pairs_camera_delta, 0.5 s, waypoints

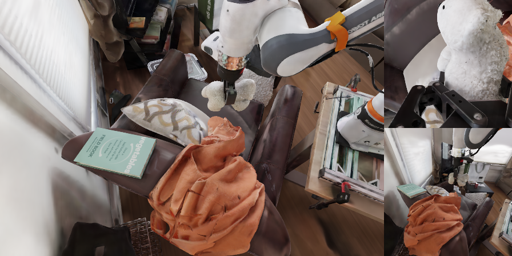R 116 -117 690, 4 42 91, 6 90 -42, 75. Camera 1047, 0 -51 -86

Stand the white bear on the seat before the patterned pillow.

position x=+37 y=-101 z=+146 rotation rx=+0.7 ry=+11.1 rz=+21.2 grip=-40
